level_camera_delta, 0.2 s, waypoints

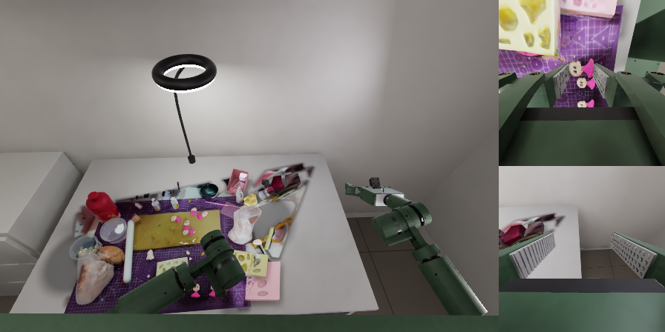R 428 732 556, 3 66 75, 100 -2 -2, 85. L -82 870 242, 0 100 0, 3 0 -100, 40. Base. Camera 905, 1 74 67, 100 -1 0

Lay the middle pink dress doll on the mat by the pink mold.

R500500500 L516503493500501500495 B500500500
